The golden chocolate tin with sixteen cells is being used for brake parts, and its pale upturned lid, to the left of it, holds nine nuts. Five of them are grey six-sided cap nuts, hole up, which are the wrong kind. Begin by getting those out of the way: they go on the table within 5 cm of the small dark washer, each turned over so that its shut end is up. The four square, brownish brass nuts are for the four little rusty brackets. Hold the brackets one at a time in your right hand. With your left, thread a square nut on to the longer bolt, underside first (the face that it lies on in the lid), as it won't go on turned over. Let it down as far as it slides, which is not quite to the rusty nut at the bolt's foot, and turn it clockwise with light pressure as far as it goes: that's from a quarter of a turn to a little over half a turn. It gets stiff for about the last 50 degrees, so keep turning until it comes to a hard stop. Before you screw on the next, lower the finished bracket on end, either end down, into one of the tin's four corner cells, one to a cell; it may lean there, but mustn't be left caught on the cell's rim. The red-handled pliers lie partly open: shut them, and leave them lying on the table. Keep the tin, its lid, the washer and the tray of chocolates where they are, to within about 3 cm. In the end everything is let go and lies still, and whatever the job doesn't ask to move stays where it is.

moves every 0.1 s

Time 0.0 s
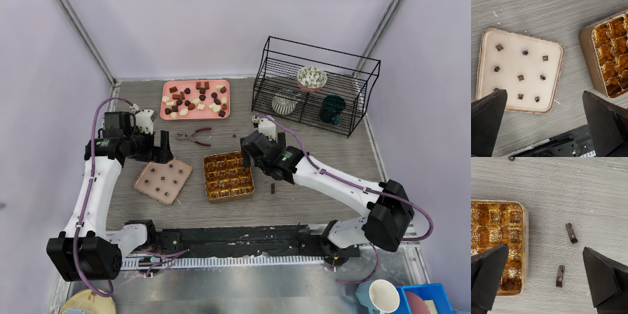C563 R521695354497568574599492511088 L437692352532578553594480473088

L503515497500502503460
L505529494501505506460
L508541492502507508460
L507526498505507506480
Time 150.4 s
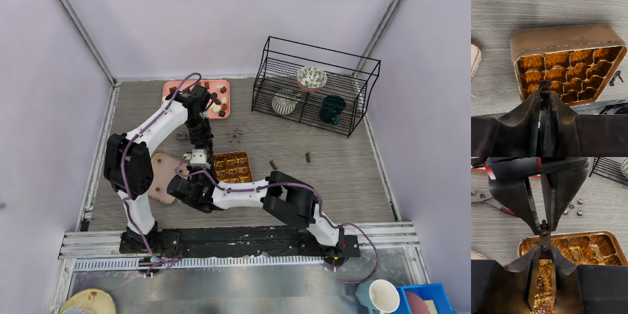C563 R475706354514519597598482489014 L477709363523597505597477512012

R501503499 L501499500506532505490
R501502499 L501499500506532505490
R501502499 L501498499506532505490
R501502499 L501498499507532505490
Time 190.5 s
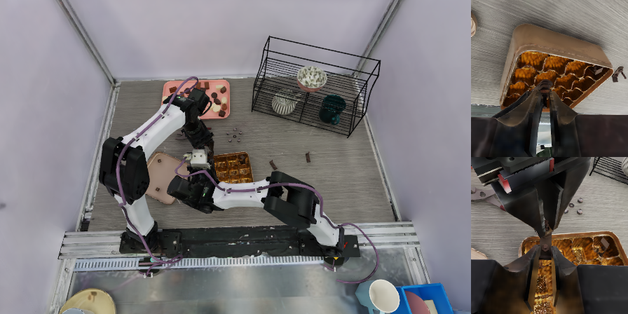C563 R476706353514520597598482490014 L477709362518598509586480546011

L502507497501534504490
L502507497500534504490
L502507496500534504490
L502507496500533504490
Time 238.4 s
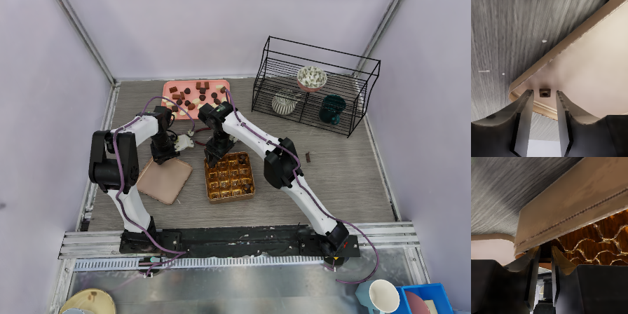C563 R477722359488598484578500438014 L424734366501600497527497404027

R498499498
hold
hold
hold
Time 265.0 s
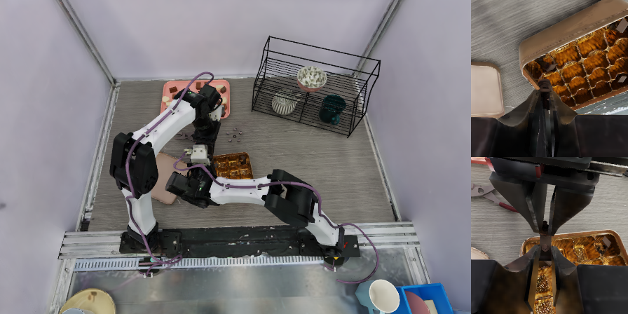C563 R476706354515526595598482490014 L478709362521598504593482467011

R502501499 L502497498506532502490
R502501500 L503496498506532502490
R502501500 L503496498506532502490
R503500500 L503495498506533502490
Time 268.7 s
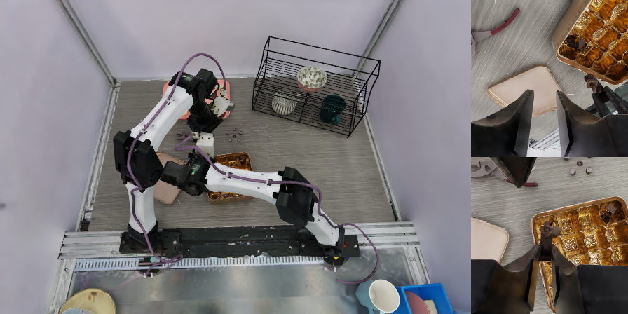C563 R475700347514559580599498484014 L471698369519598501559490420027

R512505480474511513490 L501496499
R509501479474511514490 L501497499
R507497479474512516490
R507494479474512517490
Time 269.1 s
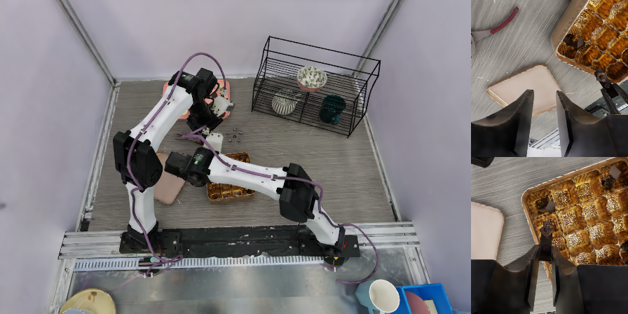C563 R478702343513578562597503476014 L471698369519598501559489420027

R506492479475512517490 L494505511501505501500
R505488478475511518490 L488511523501510502500
R504485477476511519490 L485519531502516504500
R504485477475511519490 L483530533501520506500
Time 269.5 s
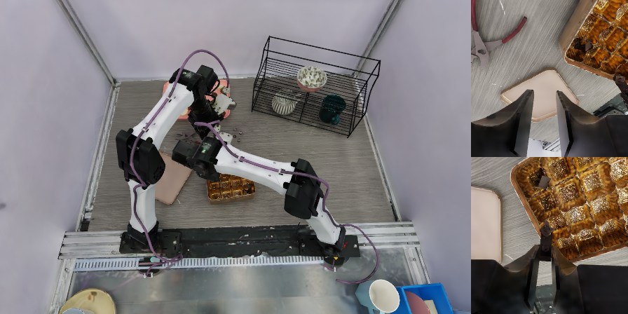C563 R479701339506591542593510465014 L470699373519598501550491414027

R505489476475512518490 L480536531500523508500
R505494475473511517490 L480535533502525509500
R505498474473511516490 L481532536505526509500
R502498475473511517490 L480531538506526509500
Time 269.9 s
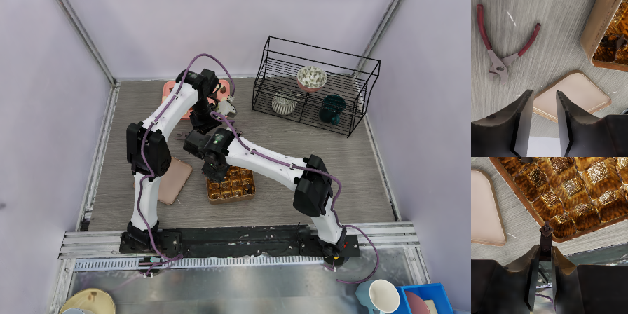C563 R482701334497598519588512454014 L467708380513599496528492404027

R499498478476510517490 L480530538506524509500
R495498482480509516490 L481528536505522508500
R494498485483508514490 L482525532505518507500
R493496489488506511490 L484517524504512506500
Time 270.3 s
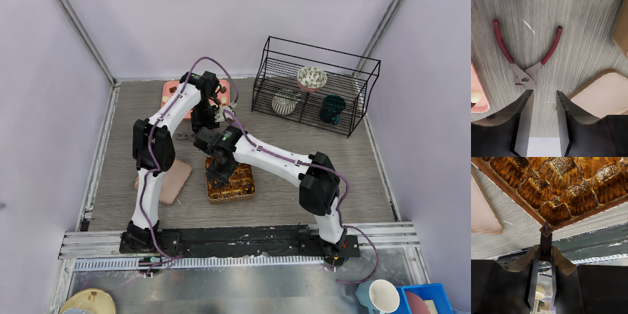C563 R483704331489599502584511446014 L464715387508600496508496400027

R494498492491505508490 L486515520503509505500
R495499494493505505490 L487515517503507505500
R497502495494505504490 L487517516502506505500
R498505496494504502490 L486519514501504505500
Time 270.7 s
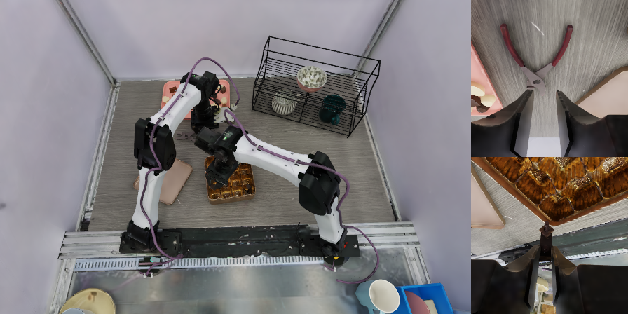C563 R481704330485599498583511445014 L463717390506600497499498400027

R499508497494504501490 L486519513500503506500
R499509497494504501490 L486519513500503506500
R500512497494504500490 L486517513501503505500
R500513497494504500490 L486514511501502505500
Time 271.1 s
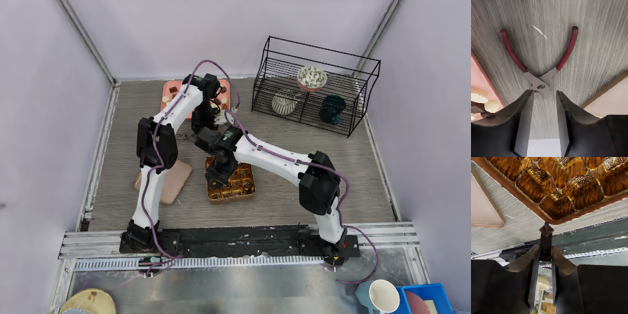C563 R481704329485599497582511444014 L463721391504600496494497400027

R500513497494504500490 L487511510501501504500
R500512497494504500490 L487511508501500504500
R500510498495504500490 L488510507501499504500
R500510498495504500490 L488510507501499504500
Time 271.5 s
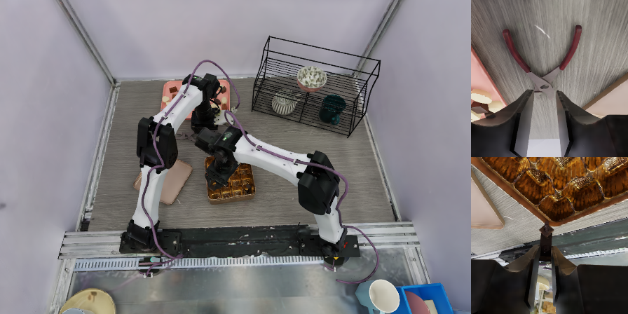C563 R481705329485599496582511444014 L462721392504600497492497400027

R501509498495504500490 L488510506500498504500
R501508498495503500490 L488510506500498504500
R500505498497502500490 L489509505500498503500
R499501498 L492506504
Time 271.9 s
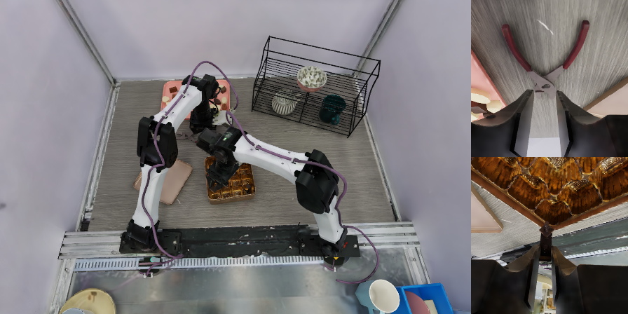C563 R481708329485599493580508441014 L460723394501600497494497400027

R499500498 L497502502
hold
L501500498
L501500497
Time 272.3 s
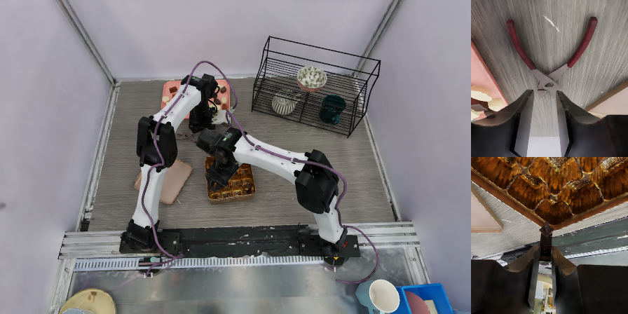C563 R481708329485599492580508440014 L459723395501600498494498400027

L501500497
L501500497
L500500497
L500500498
L500500498
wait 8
R500504500499500499490 L500503498499500500540
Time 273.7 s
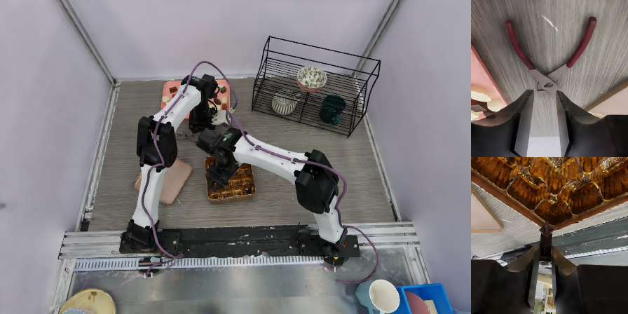C563 R481708329485599492580508440014 L459723394501600498494498400033

R500509499499499498490 L499506498500500500540
R500514499498499496490 L499509498500500500540
R499519499497499495490 L500509500501499499522
R498521498497499495490 L501505505503499498517
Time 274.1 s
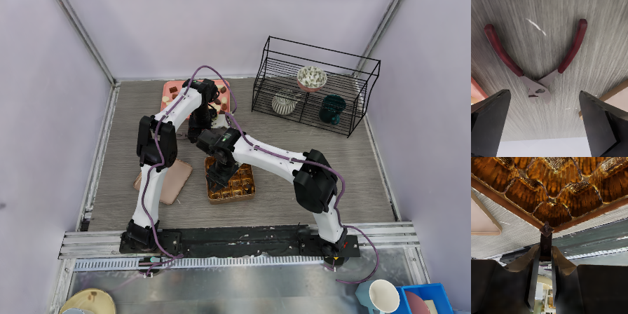C563 R481710329487599491580506440014 L458727392499600494494494400083

R496519496497498496490 L502503507504499498507
R495515496498498497490 L503504506504499498500
R495515497498498497490 L503504505504499498500
R495518498497498498490 L503505505504499498500
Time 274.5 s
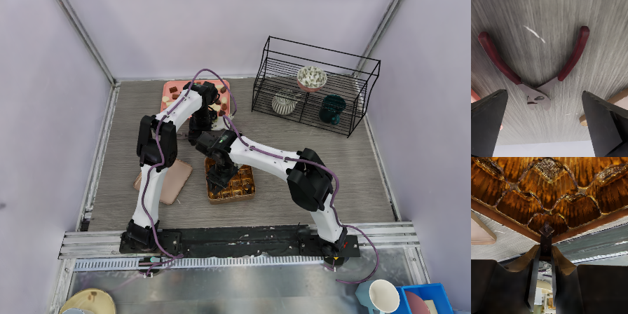C563 R482714329490599489580501440014 L458731391499600493494493400087

R496520499496498500490 L502504506504499498500
R495515499497498501490 L503499507504499498500
R496514500496498503490 L503499508505499498500
R498514499495498503490 L503500507504499498500
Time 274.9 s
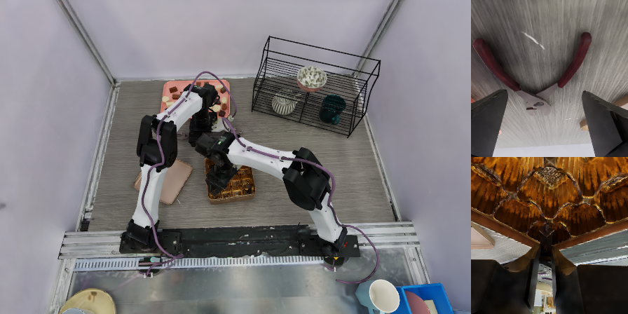C563 R481717329489599488581501441014 L458733391499600494494494400087

R499517499494498503490 L503502506504499498500
R500515500495498502490 L503500506504499498500
R498512500496498501490 L503501506504499498500
R498509499497498501490 L503501507504499498500
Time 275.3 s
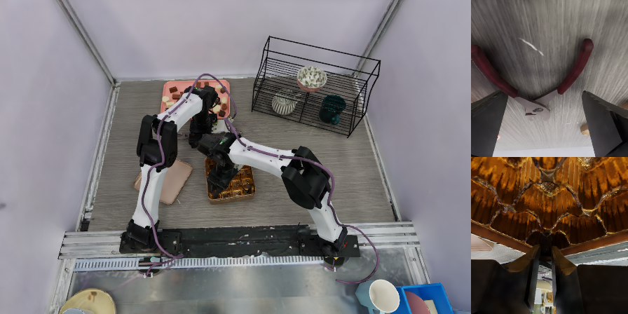C563 R481720329488598485581501441014 L458735391499600494494494400087

R498507498497498500490 L503502507504499498500
R498507498 L503501507504499498500
R499507498 L503499506503499498500
R499506499 L503499506503499498500
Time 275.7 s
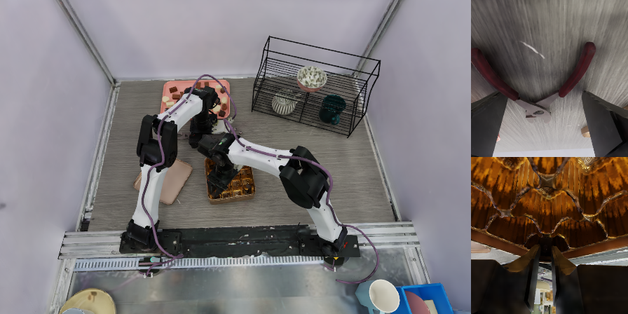C563 R481721328488598483581500442014 L458735391499600494494494400087

R498502500 L503499506503499498500
R498498501 L503499506503499498500
R498497502 L503499506503499498500
R498497502 L503499506503499498500
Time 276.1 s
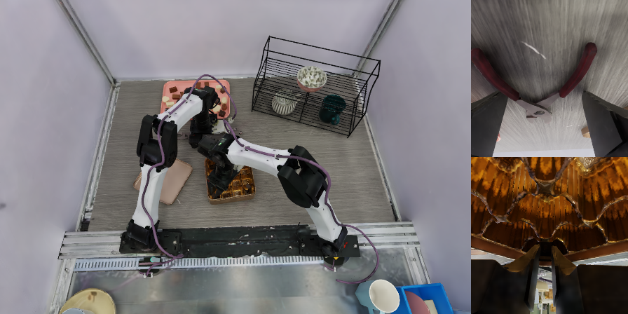C563 R481722328489598482582499442014 L458736391499600495495495400087

R498497502 L503499505503499499500
R498497502 L502499503
R498498501 L501498501
hold
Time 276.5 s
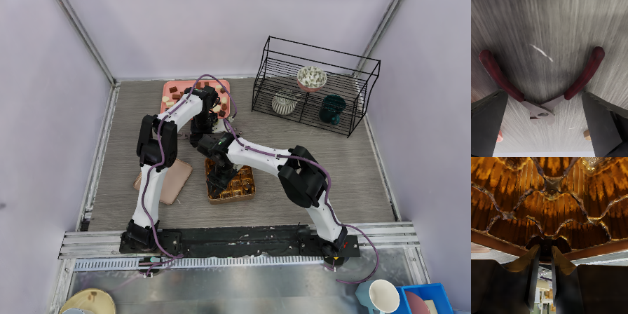C563 R480721329488598482582500442014 L458736393500600497495497400087

L500498499
L500498499
L500498499
L500498499
L499498499
L499498499
L499498499
L500498499
L499498499
L499498499
L499498499
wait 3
R501500500500501500514 L500499500500500500460
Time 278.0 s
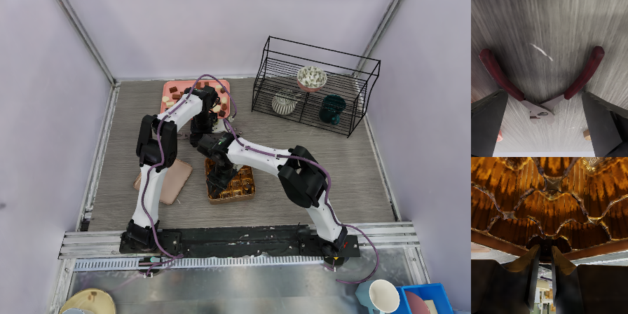C563 R480721329487598482582500442014 L458736393500600497495497400081

R501500500500501500512 L500499500500500500460
R501500500501500500511 L500500500499500500460
L499501498498500500460
L499502498498500500460
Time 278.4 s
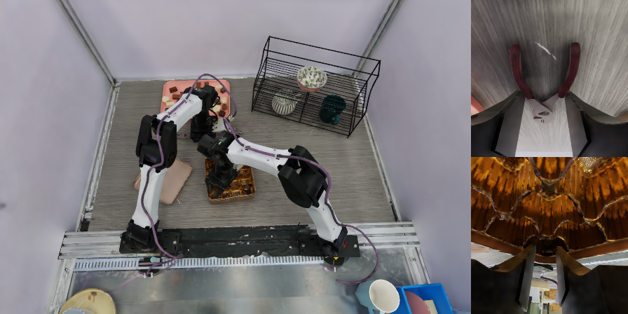C563 R480721329487598482582500442025 L459735393501600499495499400047

L500502498498500500460
L500501498498501500460
L500501498
L500501498
R501490500
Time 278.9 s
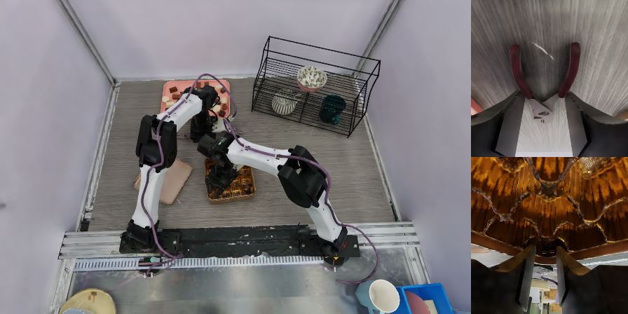C563 R480722329487598482582500442025 L459735392501600497495497400047

R501479500
R501471500 L499502502
R500465501 L499502504
R500464501 L499502505
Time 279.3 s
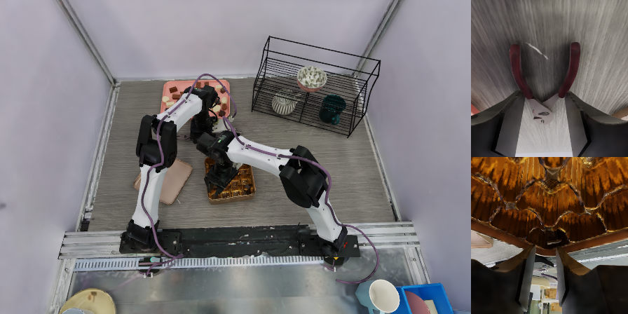C563 R480718329487598483582500442025 L459735392502600496495496400047

R501470499 L499502505
R502475498 L499502505
R503478498 L499502505
R502477499 L499502504
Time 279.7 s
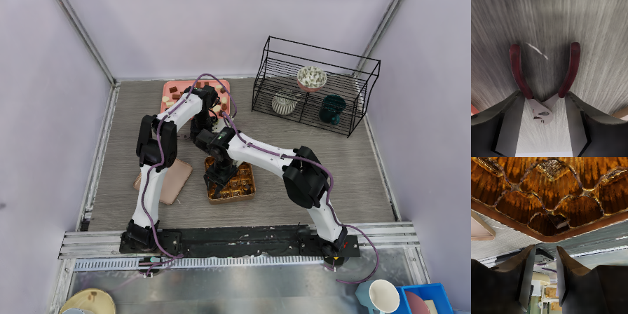C563 R480714329488598482582500442025 L459735392501600495495495400047

R501476500 L499502504
R501476500 L499501503
R501476500 L499501503
R501479499 L500502503
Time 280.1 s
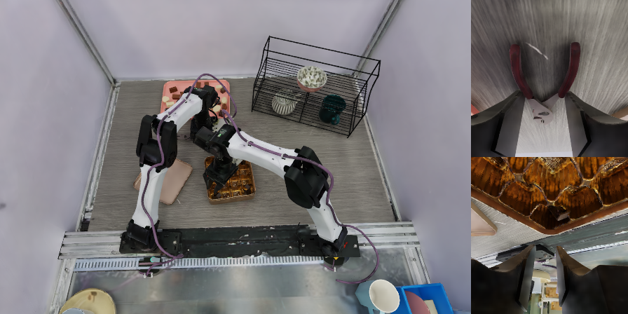C563 R480711329488598482582500442025 L459735392501600495495495400047

R501482499 L500502503
R501484499 L500501503
R501485500 L500502502
R500485500 L500502502
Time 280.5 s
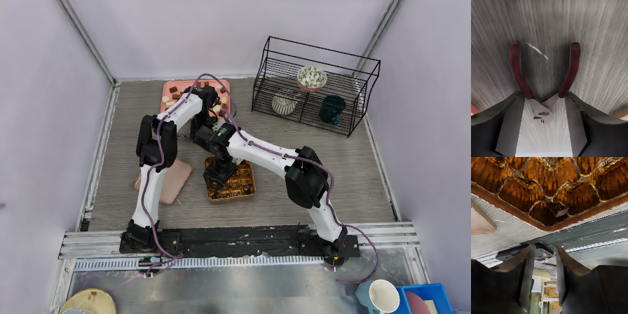C563 R480709329488598482582499442025 L459735392501600495495495400047

R500487501 L500502503
R501491500 L500501502
R501497500 L500501502
L500501502
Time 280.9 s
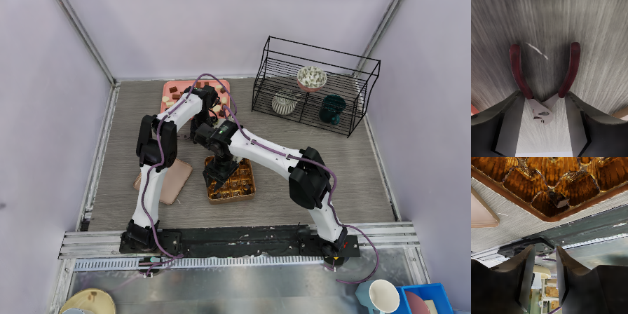C563 R480706329487598483582501442025 L459735392501600495495495400047

R500503500 L500501502
R499503501 L500501502
R499503501 L500501502
R499502500 L500501502
R499502500 L500501502
R499502501 L500501502
R499502501 L500501502
R499502501 L500501502
R499503500 L500501502
R500502501 L500501502
R500502501 L500501502
R500502501 L500501502
R499502500 L500501502
R499502500 L500501502
R500502500 L500501502
R500502501 L500501502
R500502500 L500501502
R500502500 L500501502501500500520
R500502500 L500501502501500500520
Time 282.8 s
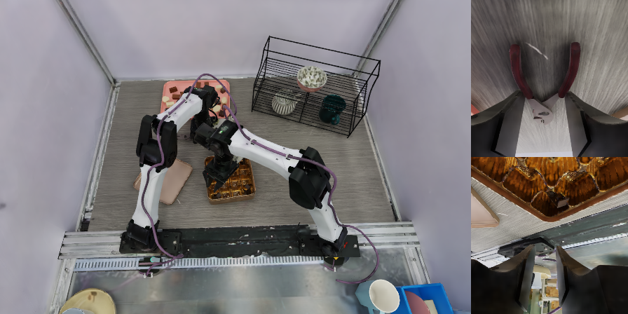C563 R480706329487598483582501442025 L459735393501600497495497400056

R500502500 L500501502501500500519
R500502500 L501500496
L501499493
L501499493
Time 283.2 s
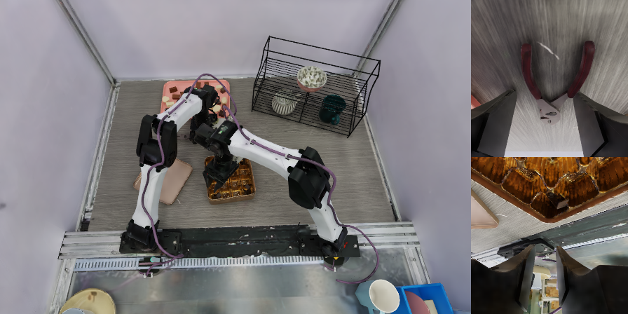C563 R480706329487598483582500442025 L458735394500600499494499400066

L501499493
L501499494
L501499494
L501484494
L501469494
L501455496
L502445498
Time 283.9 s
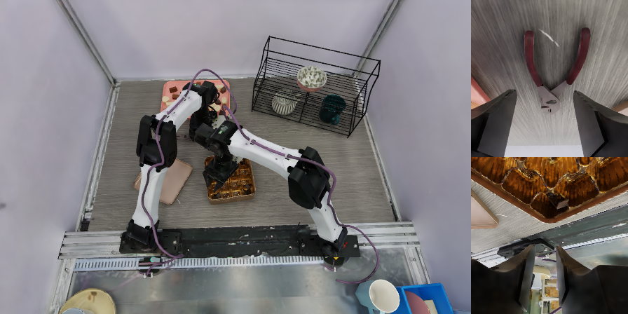C563 R480706329487598483582500442025 L458729395500600498494498400066

L501457495
L500472491
L499486489497499500500
L500489491
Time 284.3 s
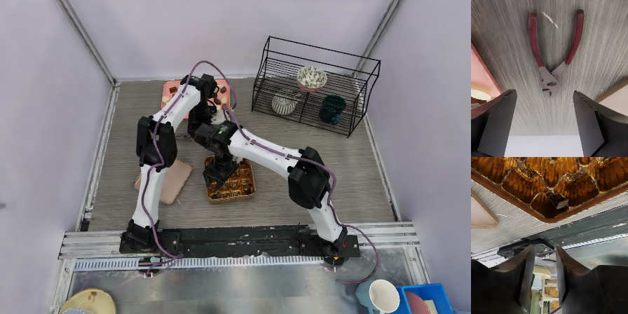C563 R480706329487598483582500442025 L458723394500600497494497400066

L501489495
L501490497
L502490499
L502490501
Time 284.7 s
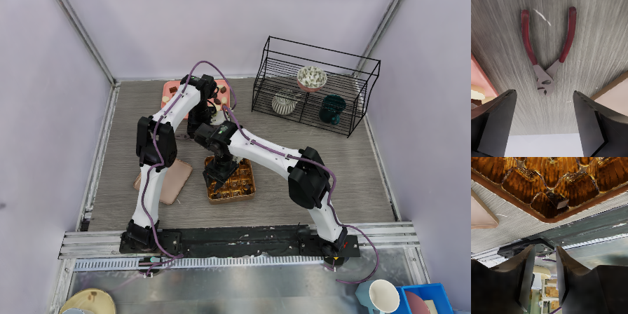C563 R480706329487598483582500442025 L458722393500600495495495400066

L502491502
L501495502
L501498502
L501501502
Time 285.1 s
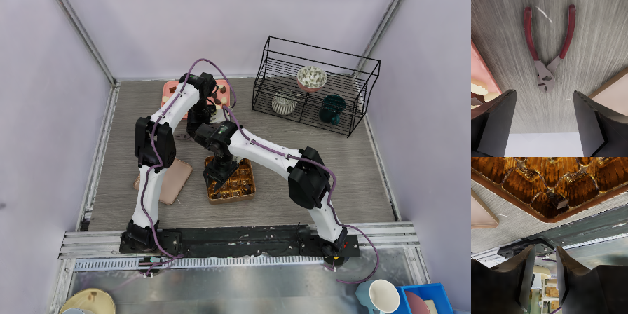C563 R480706329487598483582500442025 L458720393501600497495497400066

L501502502
L501502501
L500502501
L500503500
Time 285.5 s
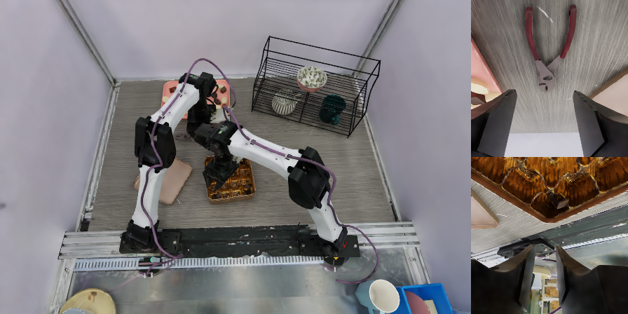C563 R480706329487598483582500442025 L458720393501600497495497400066

L499502500
L500502500
L500502499
L500502499
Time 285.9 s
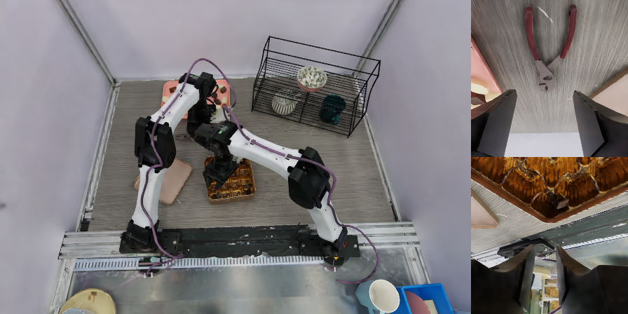C563 R480706329487598483582500442025 L458720393501600497495497400066

L500502500
L499502500
L499502500
L500502500
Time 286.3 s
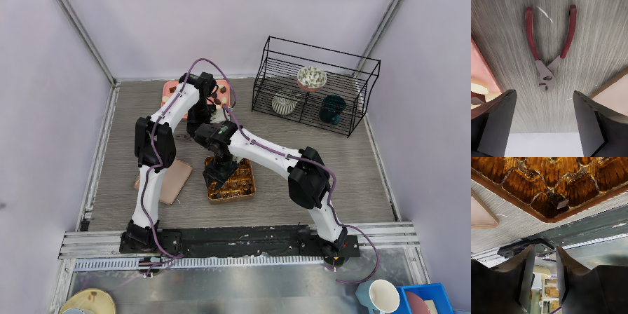C563 R480706329487598483582500442025 L458720393501600497495497400066

L500502500
L500502500
L500502500
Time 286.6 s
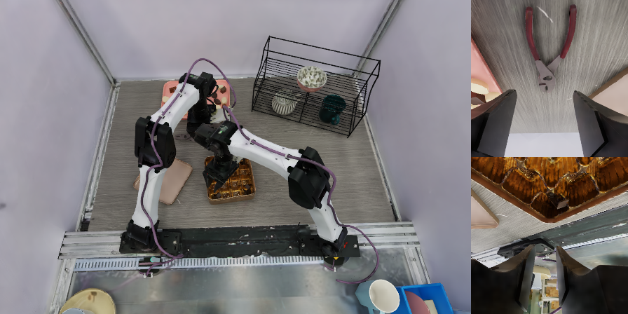C563 R480706329487598483582500442025 L458720393501600497495497400066

done
